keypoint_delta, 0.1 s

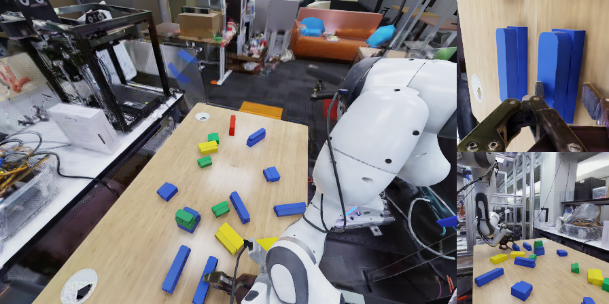R -21 664 101, -73 64 25, 61 77 -20, 45. Camera 696, 3 72 69, 100 -4 0

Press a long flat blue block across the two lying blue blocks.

R499499501502504499497497501
